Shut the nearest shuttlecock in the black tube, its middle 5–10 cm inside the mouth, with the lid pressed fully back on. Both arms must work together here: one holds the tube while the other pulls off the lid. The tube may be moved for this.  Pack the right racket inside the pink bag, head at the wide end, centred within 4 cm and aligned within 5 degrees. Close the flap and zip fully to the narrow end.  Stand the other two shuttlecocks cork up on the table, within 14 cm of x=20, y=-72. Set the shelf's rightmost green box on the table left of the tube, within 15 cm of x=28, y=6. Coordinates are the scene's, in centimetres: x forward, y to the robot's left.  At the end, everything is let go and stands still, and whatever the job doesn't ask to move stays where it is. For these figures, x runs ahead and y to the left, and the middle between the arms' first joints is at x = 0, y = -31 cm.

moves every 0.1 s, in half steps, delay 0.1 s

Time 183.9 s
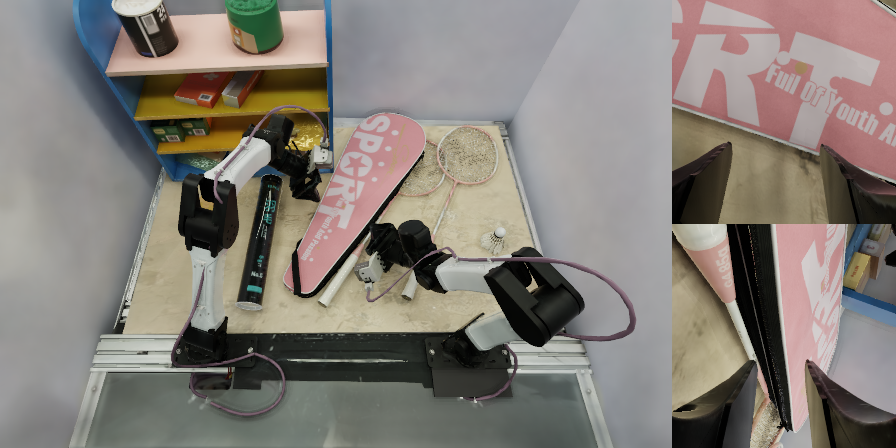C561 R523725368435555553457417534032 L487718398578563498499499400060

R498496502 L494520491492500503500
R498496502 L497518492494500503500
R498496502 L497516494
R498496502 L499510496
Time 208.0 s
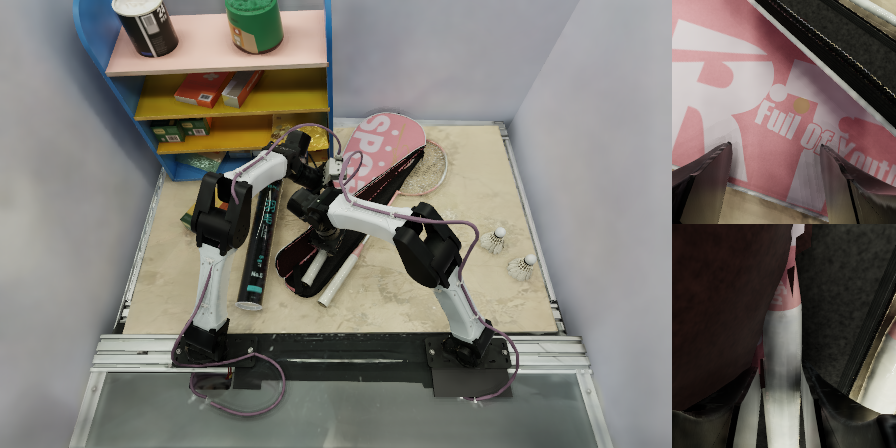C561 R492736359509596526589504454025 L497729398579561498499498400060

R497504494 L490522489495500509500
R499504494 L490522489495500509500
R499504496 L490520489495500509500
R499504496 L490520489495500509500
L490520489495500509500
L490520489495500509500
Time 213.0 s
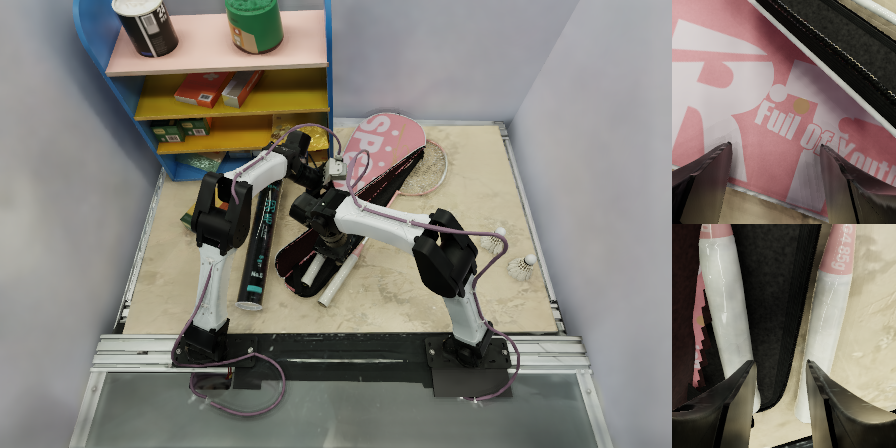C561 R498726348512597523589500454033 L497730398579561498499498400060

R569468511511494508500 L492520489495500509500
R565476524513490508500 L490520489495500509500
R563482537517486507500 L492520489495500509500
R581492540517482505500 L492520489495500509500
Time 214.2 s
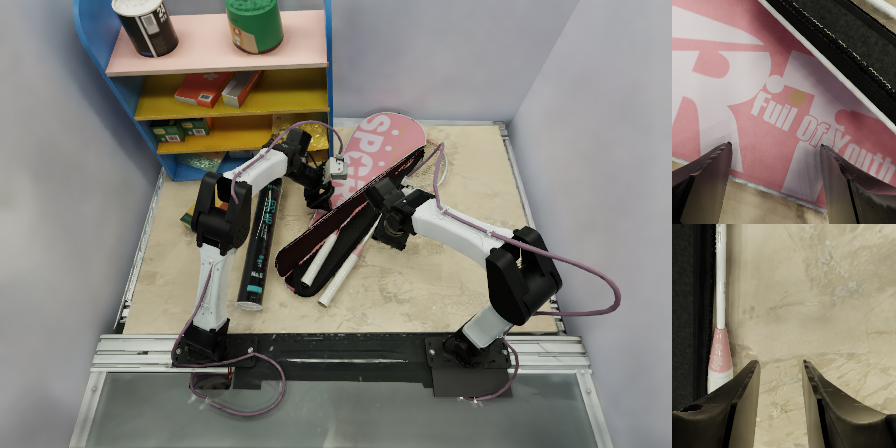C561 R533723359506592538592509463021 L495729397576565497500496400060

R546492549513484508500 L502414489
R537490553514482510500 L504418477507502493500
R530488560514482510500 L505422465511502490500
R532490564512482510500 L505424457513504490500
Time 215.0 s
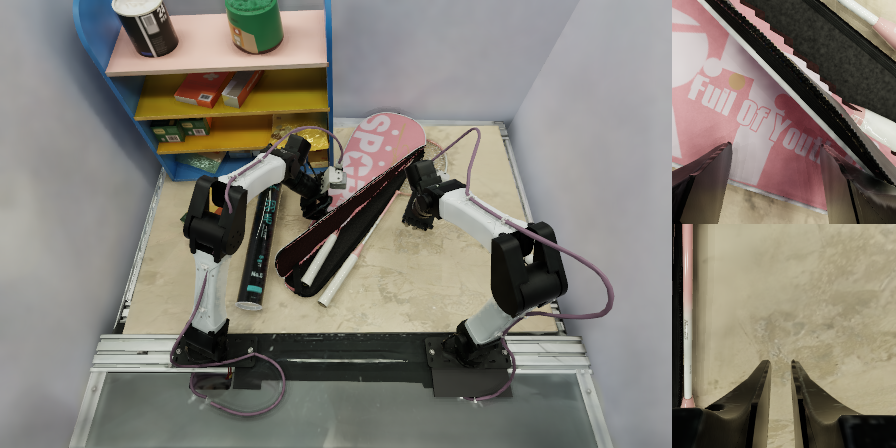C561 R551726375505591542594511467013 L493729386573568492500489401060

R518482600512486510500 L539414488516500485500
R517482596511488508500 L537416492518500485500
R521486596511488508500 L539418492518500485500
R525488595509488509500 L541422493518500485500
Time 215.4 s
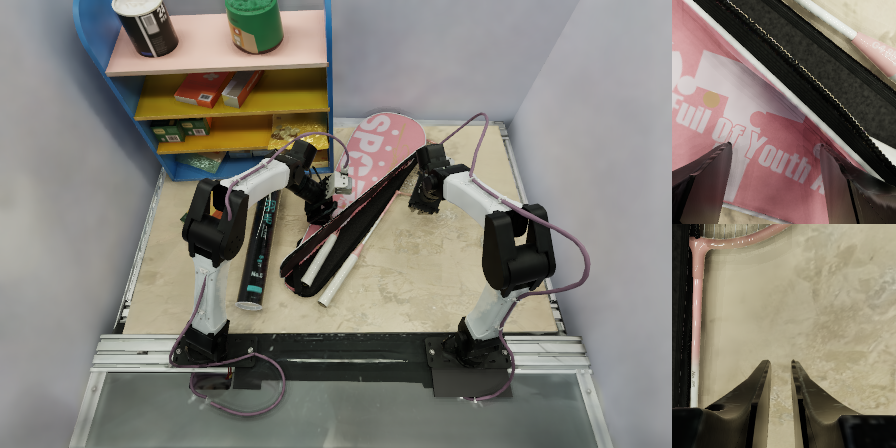C561 R557727389503591542594512468013 L497728381572569492500488401060

R523486592509488509500 L540424494518500485500
R525486593509490507500 L539430492516502485500
R526488589507490507500 L539438492516502485500
R523490583505490507500 L537442492514500486500
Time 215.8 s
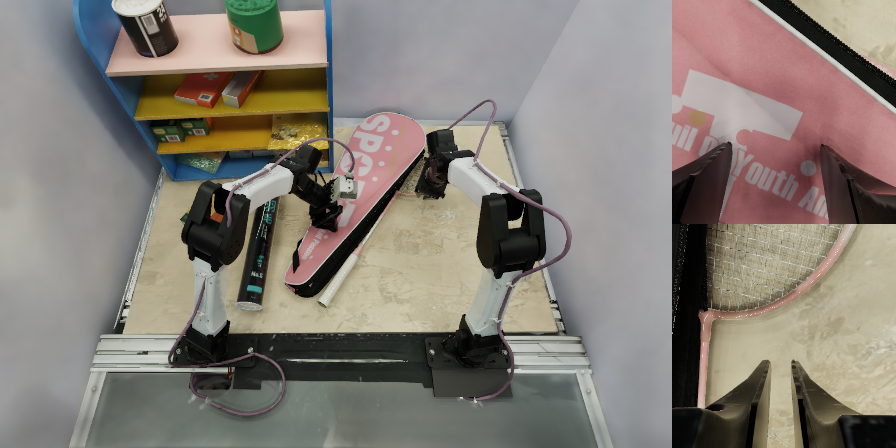C561 R561727400502590544594513468013 L500728379573568493500490401060

R529492582505490505500 L533452493514500488500
R533494580503490506500 L533460491512502488500
R530492574503490506500 L529466489511502490500
R521496572503490506500 L527476490509502491500
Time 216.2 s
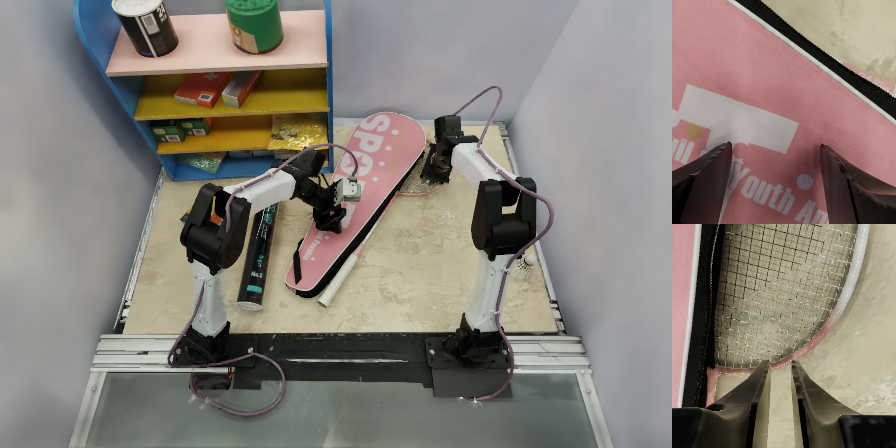C561 R567728415502589545594514469013 L503728378574567496500494400060

R516502560501490506500 L522484488507502491500
R506502550501490506500 L520488489505502493500
R498506541501490506500 L520496487503504495500
R495506531501492506500 L518502487
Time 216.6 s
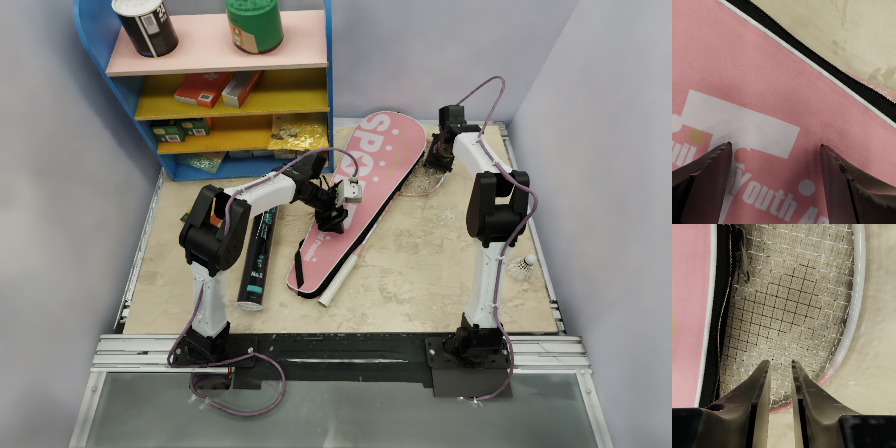C561 R569731423501589545594514470013 L504728379576565498501496400060

R495502529503492506500 L516508485
R494498523505494505500 L514510484
R491496520505494505500 L512508484
R491494520505494505500 L509508482
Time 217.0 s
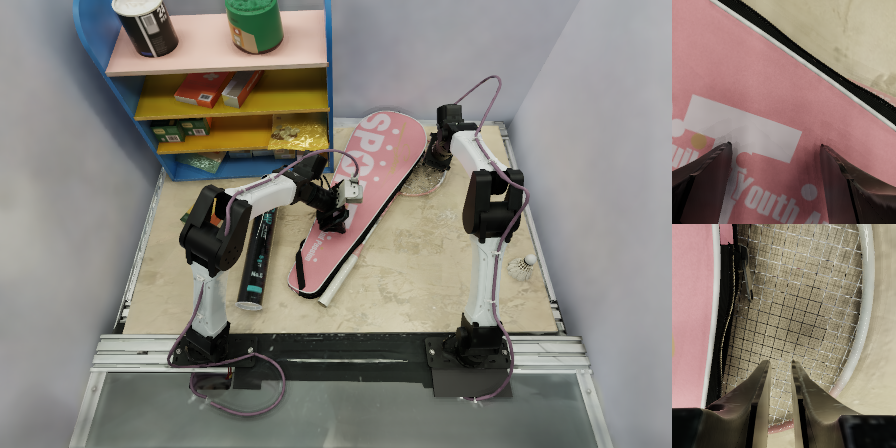C561 R569733426501590544594513470013 L505728379577564499501497400060

R492496526505494505500 L507508483
R490498526505494505500 L507508483
R490502524505494505500 L507508483
R489498518505494505500 L507508483
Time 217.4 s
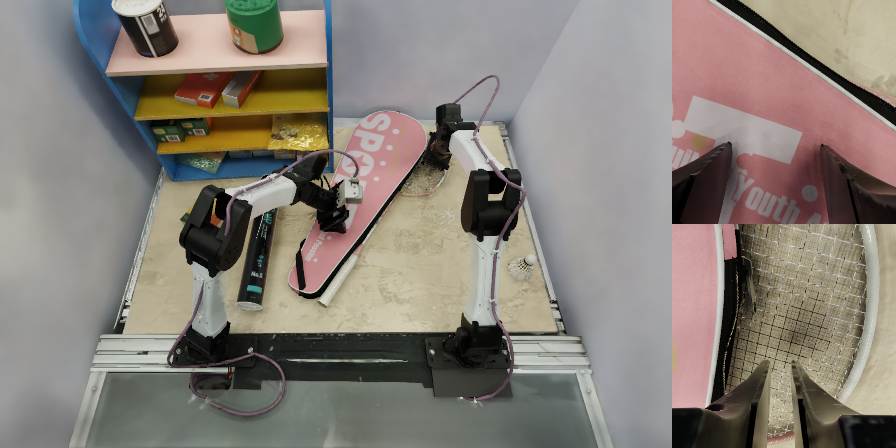C561 R569735428501590544594513470013 L505728379577564499500497400060

R488492516505494505500 L507508483
R490486514507494505500 L507508483
R490482516507494507500 L507508483
R490484514507494507500 L505508483
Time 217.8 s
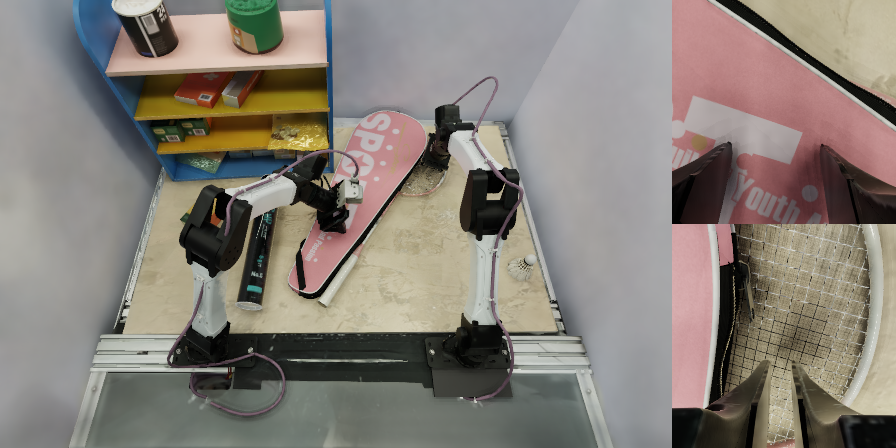C561 R569736428501590543594513470013 L505728379577564499500497400060

R490484514507494505500 L507508483
R492484513507494505500 L507508483
R494484513507496503500 L505508483
R496488511505496503500 L505508483
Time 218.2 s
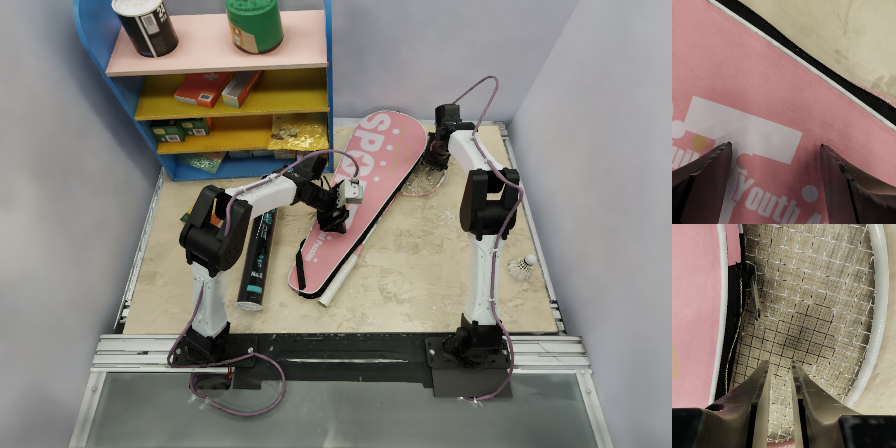C561 R568735428500590544595515471013 L505728379577564499500497400060

R499492508 L505508483
R501494506 L505508483
L505508483
L507508483
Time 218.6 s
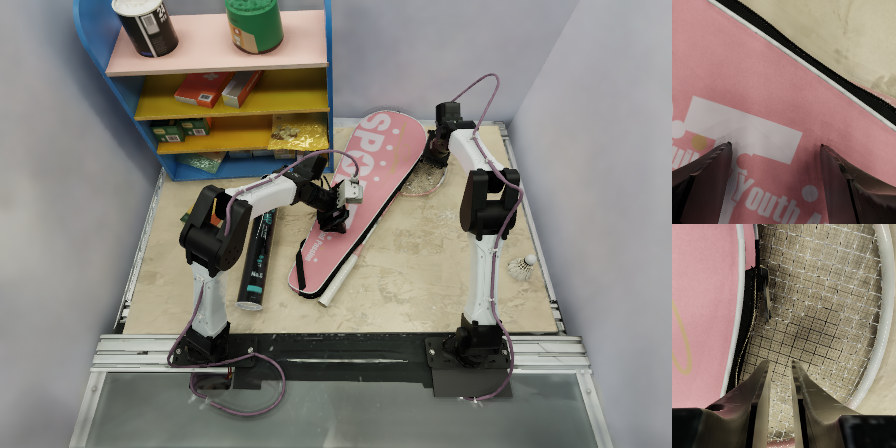C561 R568734430498589545595516473013 L505728379577564499500497400060

L505508483
L505508483
R501500508 L507508483
R498500514 L507508481
R497500519 L505508483
R496510513 L505508483
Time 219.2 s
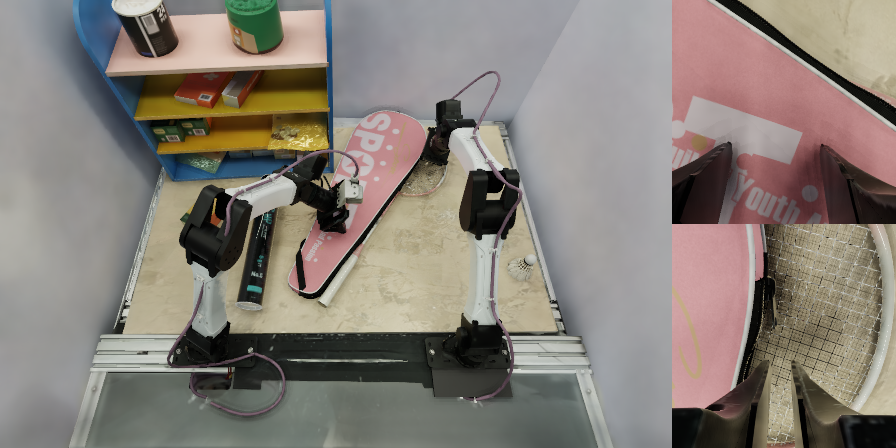C561 R568732432498588548595517473013 L505728379577564499500498400060

R499518496492502499500 L505508483
R500520486490502500500 L505508483
R502522488488502500500 L507508483
R504524497490502500500 L505508483
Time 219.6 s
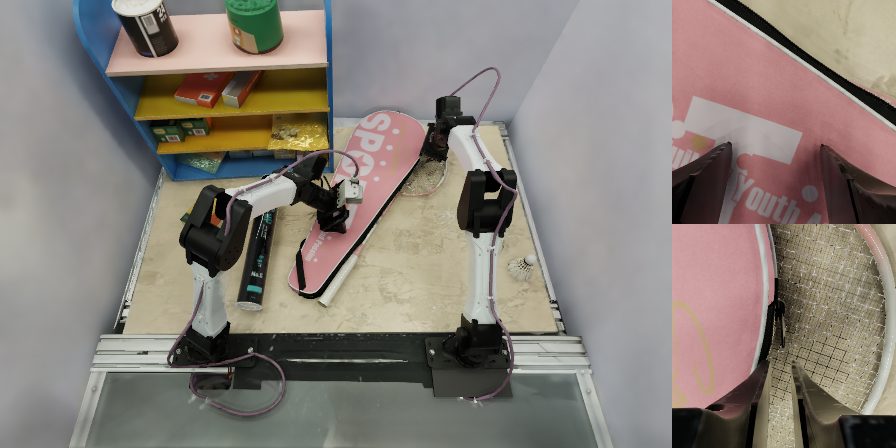C561 R567732435498587550595518474013 L505728379577564499500498400060

R505526503490502500500 L505508483
R506528499490502500500 L505508483
R507526495488500500500 L505508483
R506522497490500500500 L505508481
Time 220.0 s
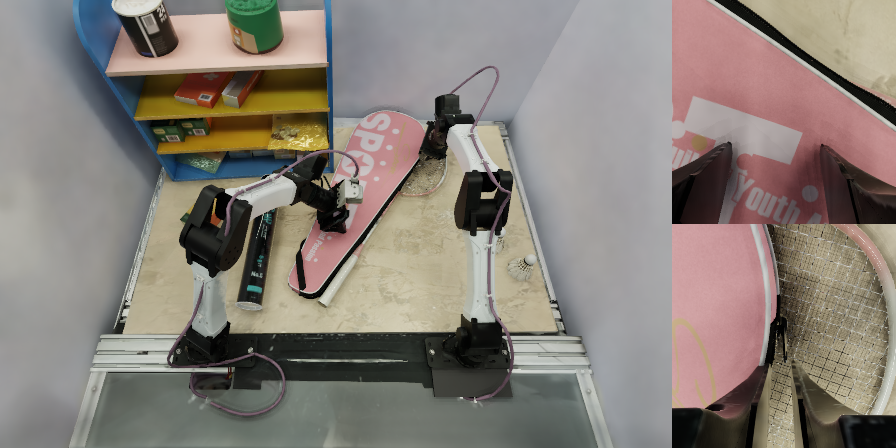C561 R567733438498587550595518474013 L505728379577564499500498400060

R506520499492500499500 L505508483
R506522499492500499500 L505510481
R503520493492500499500 L505508481
R502518489492500499500 L505508481
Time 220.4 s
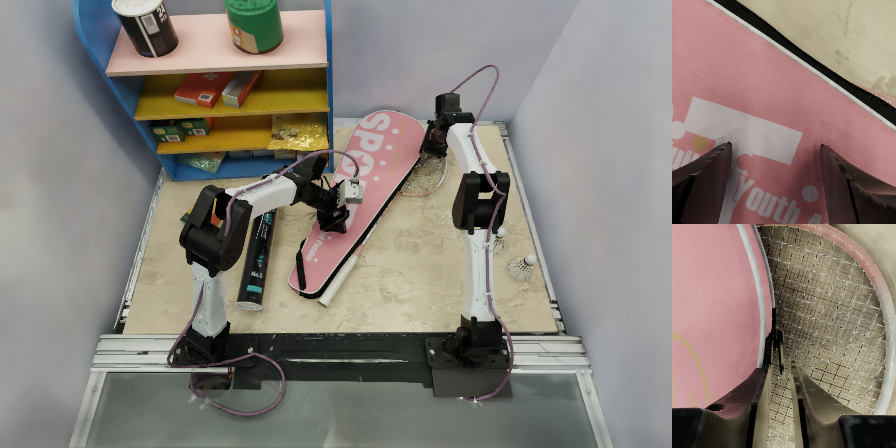C561 R568734440498587549595517473013 L506728379577563499500498400060

R500516486492500499500 L505510481
R502514486492500499500 L505508481
R500514486492500499500 L505508481
R500514486492500499500 L505508481
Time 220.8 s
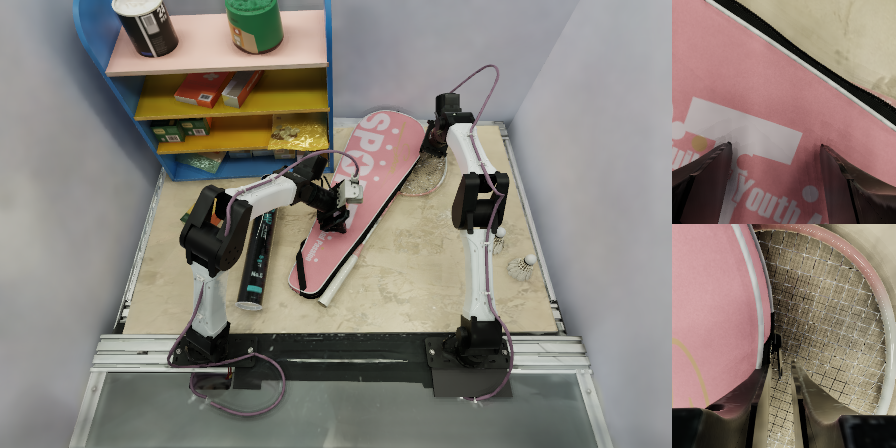C561 R569734441498587549595517473013 L506728379577563499500498400060

R500514486492500501500 L505508481
R500512490494500501500 L505508481
R501508494 L505508481
R499504496 L505508481
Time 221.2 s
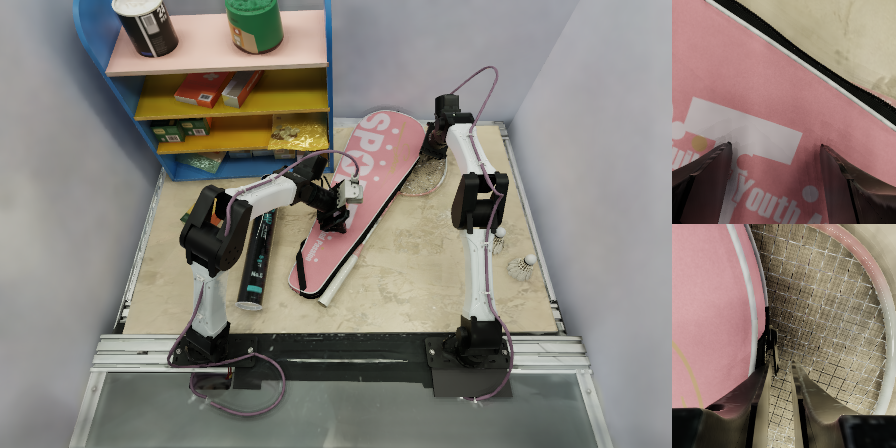C561 R569736439498589547595516473013 L506728379577563499500498400060

L505508481
L505508481
L505508481
L505508481
L505508481
R500500500500502500487 L505508481
R500500500500500500487 L505508481
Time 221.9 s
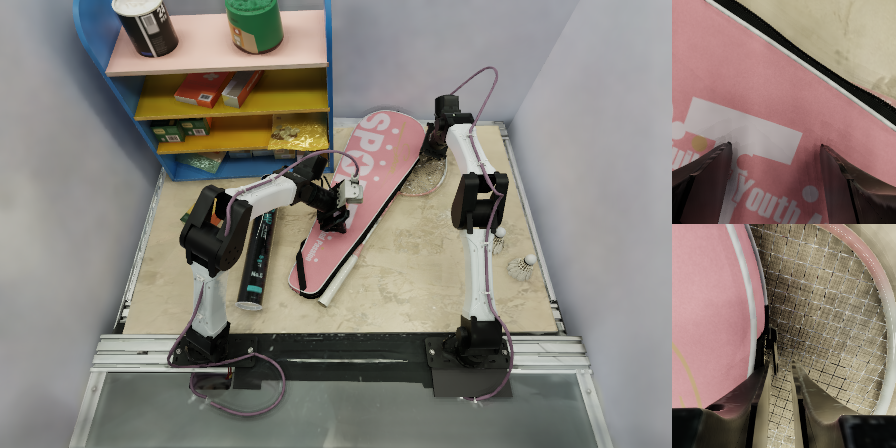C561 R568736439497589546595517473007 L506728379577563499500498400060

R502498500500502498492 L503508481
L503510481
L503510481
R504498501 L503510481
R504498501 L503510481
R504498501 L501510482
R504500501 L501508482
R504498501 L503510481
R504498501 L501510482
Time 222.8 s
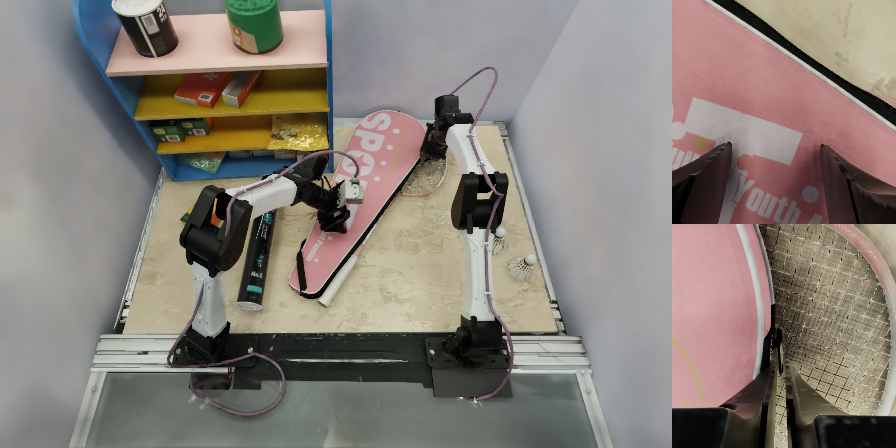C561 R568736439497589546595517474005 L506728379578563499500498400060

L501510482
L501510482
L501510482
L501510482
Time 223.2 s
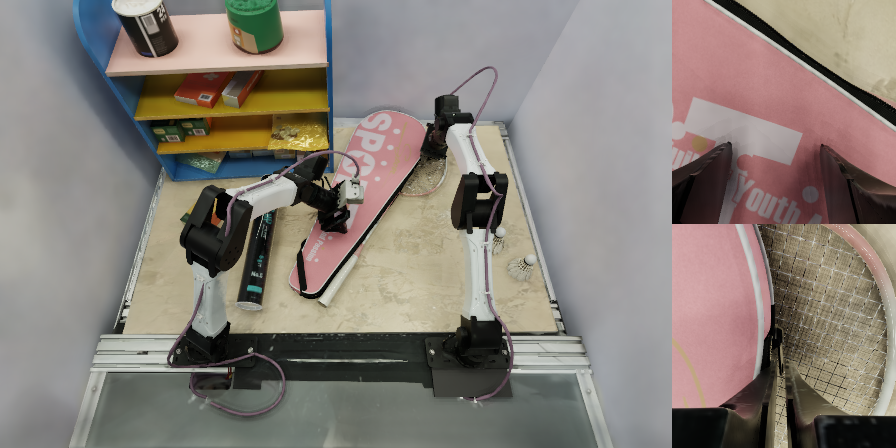C561 R568736439498589545595516473005 L506728379578563499500498400060

L499510482496502503500
L499510482496502503500
L499510482495502505500
L499510482495502505500
L497510482495502505500
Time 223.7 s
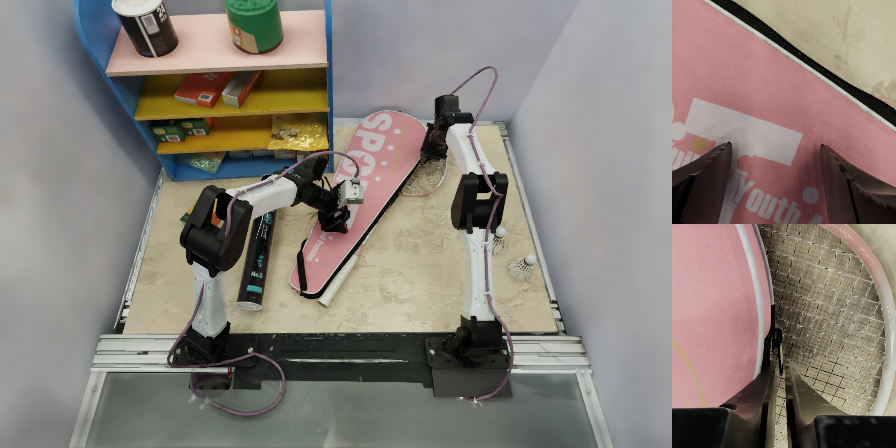C561 R569736438498589545595515473005 L506728379578562499500499400060

L497484482495502505500
L499458482495502505500
L506452511494488503500
L517446542496474501500
L528446573499462496500
L538446597503456491500
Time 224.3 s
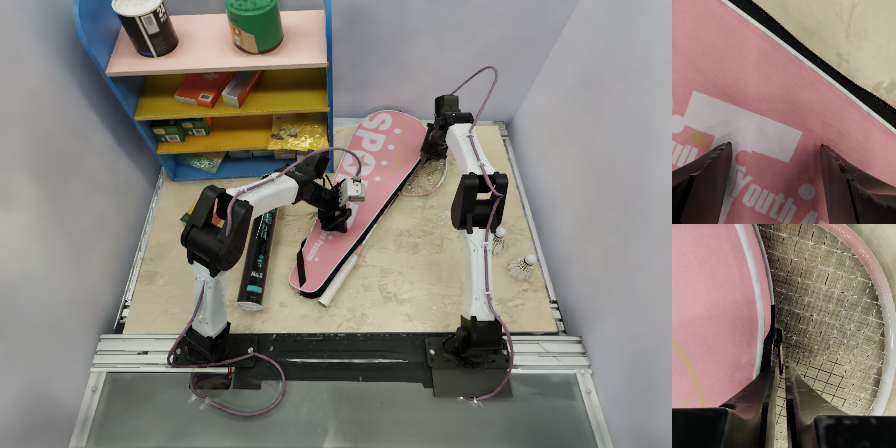C561 R569736439499589545595515473005 L506728380575566501506494400060

L536446587506462489500
L537446593508460487500
L538446597510458486500
R496500501 L534446590510464488500
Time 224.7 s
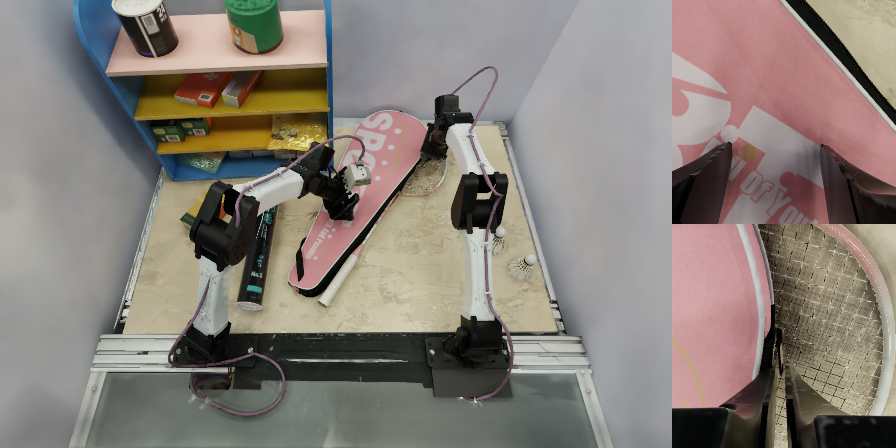C561 R569736439499589545595515472005 L509728390574566514525493403060

R496500501 L537446595512460488500
R496500501 L538446597510458486500
L536446587510464486500
L537446593510460486500
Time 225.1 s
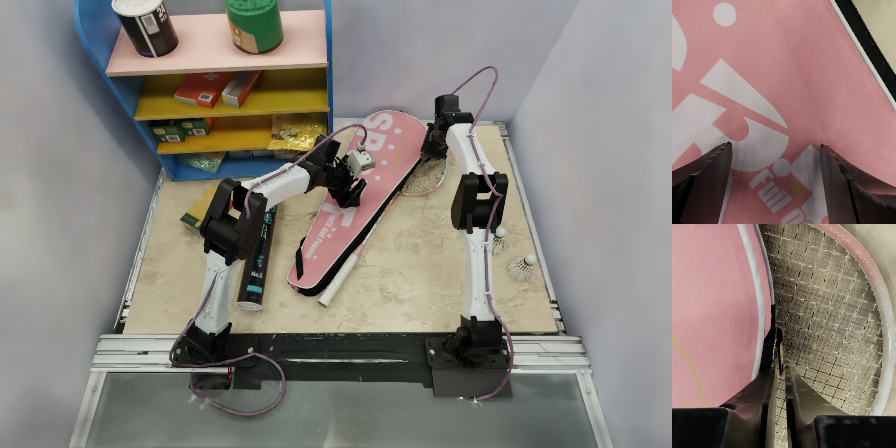C561 R569736439499589546595515472005 L512728402570565529542494410060

L535446594510458486500
L532446584510464488500
L534446588510462488500
L532446586508460489500
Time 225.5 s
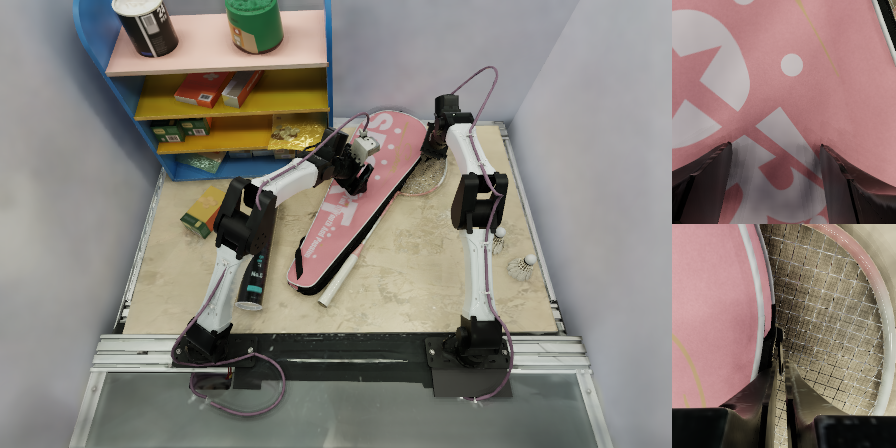C561 R569736439499589546595515472005 L516728414565563542558494419060

L529446578508464489500
R499502496 L523460557506470489500
R499502496 L516474538505478491500
R499502496 L514474526503486491500
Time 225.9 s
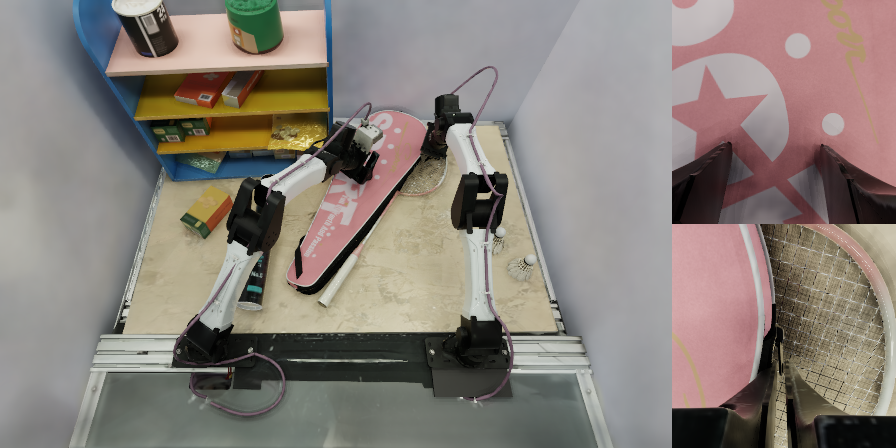C561 R569736439499589547595516472005 L519728425558561554571495430060

R499502496 L513486518503492491500
R499502496 L509494509503496493500
R499502496 L509502503503498493500
R499502496 L508506499
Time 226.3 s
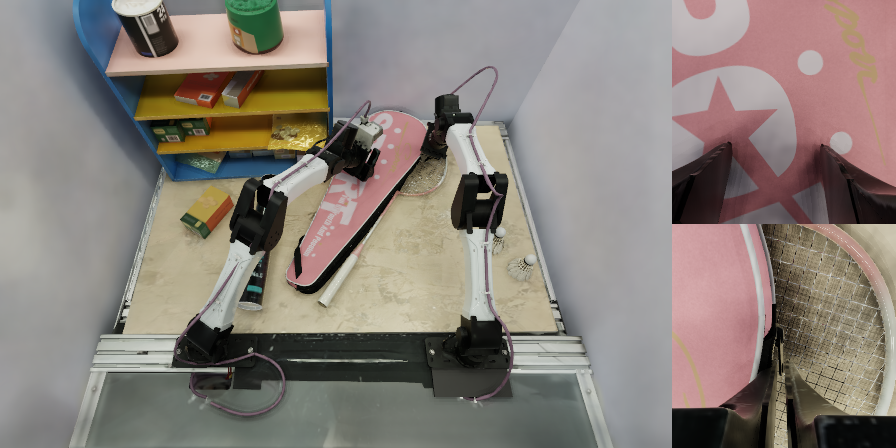C561 R569736439499589547595516472005 L520728427557559557574495432060

R499502496 L505512495
R501502496 L500516488
L499522484
L497528480492502503500
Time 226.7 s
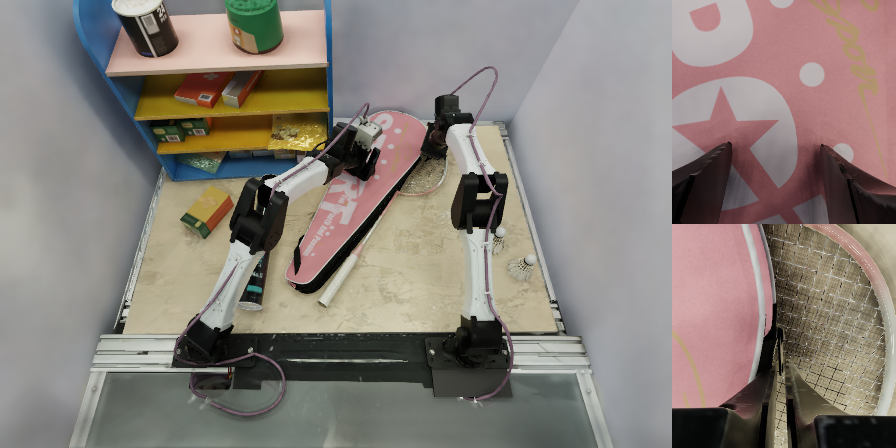C561 R569736439499589546595516472005 L521728428558555560574494433060

L494528477491502506500
L494528475489502508500
L492528473489502508500
L492528473487502508500
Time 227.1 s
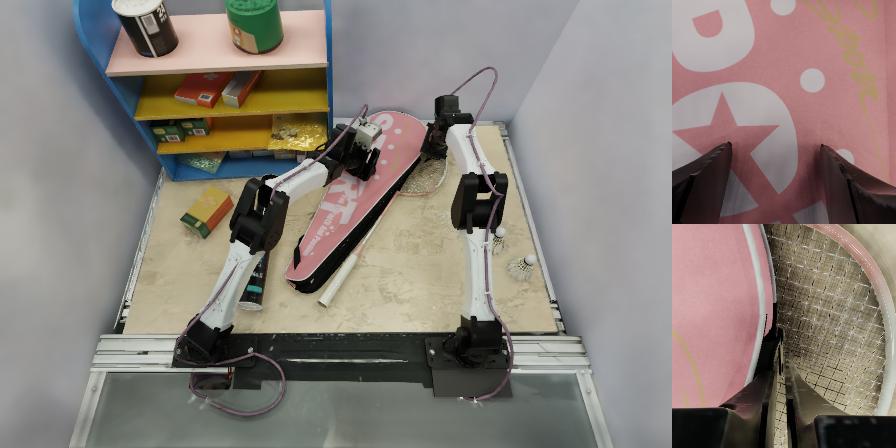C561 R569736439499589546595516472005 L521728429559553561574494433060

L492528473487502508500
L491528471487502510500
L491528471487502510500
L491528471487502510500
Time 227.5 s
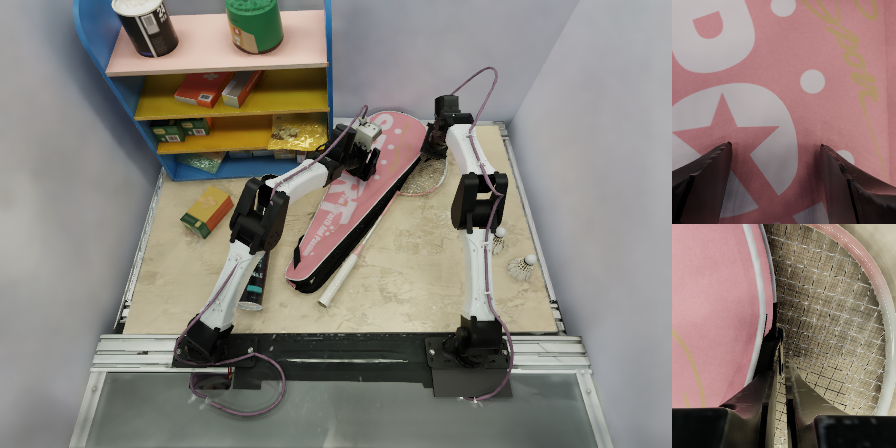C561 R569736439499589546595516472005 L521728429559552561574494433060

L491528471487502510500
L491528471487502510500
L491528471485502510500
L491526471485502510500
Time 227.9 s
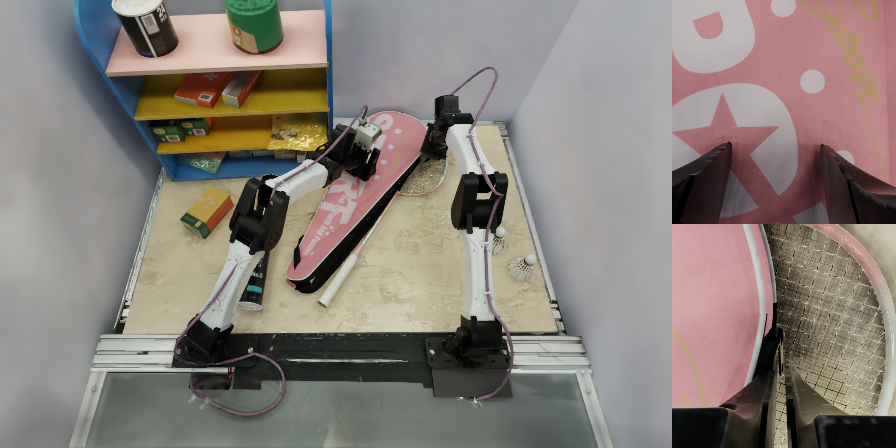C561 R569736439499589546595516472005 L521728429559552561574494433060

L491526471485502510500
L492526473487502510500
L492526473487502510500
L492524473487502510500
L492526473485502510500
R500498498501500506496 L492504473485502510500
R500498498502500512496 L492480473487502510500
R498498498505500517496 L489464455487502510500
R499498504507500521496 L486450435489504510500
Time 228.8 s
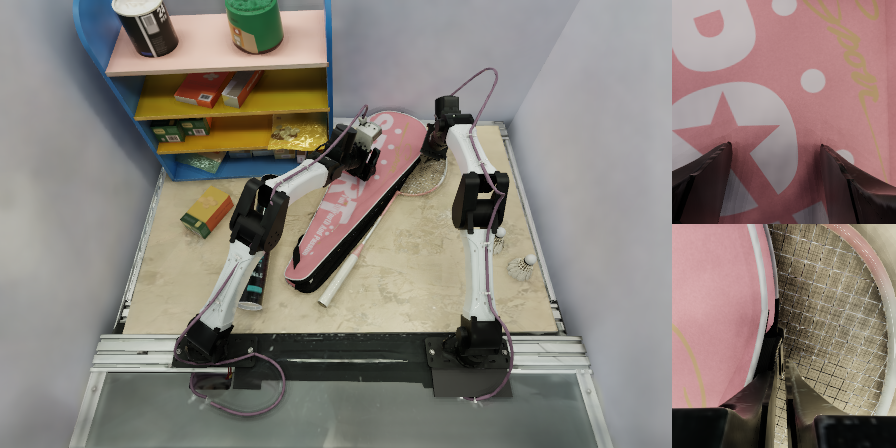C561 R568736438497589546595517473005 L521728429559553561574495433060

R501498508508500523496 L480450410491506509500
R502498510507502521496 L479450394495506507500
R502498512507502519495 L485452405499506504500
R502496512506504513495 L492450410504506499500
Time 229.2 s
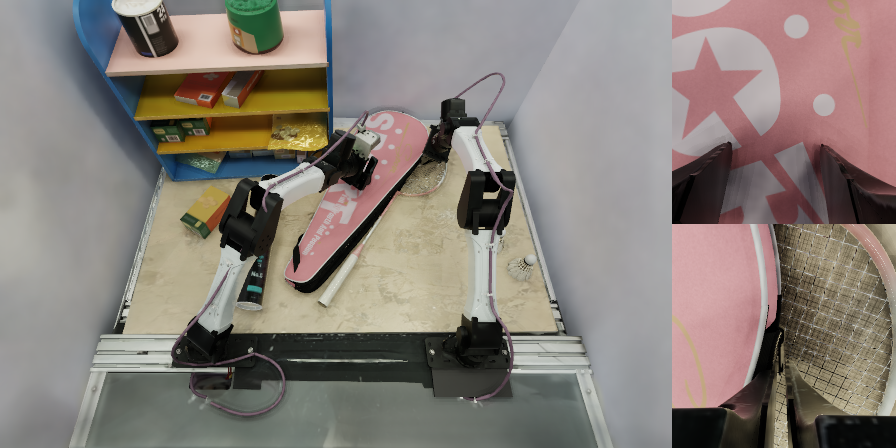C561 R568737437488587547593527475005 L516727415555561557574497433060

R502498512506506509495 L495444416508504497500
R502496512505506507495 L494444422510504496500
R502498512503506506495 L495438420510504496500
R502498512503506504495 L498434423511504494500
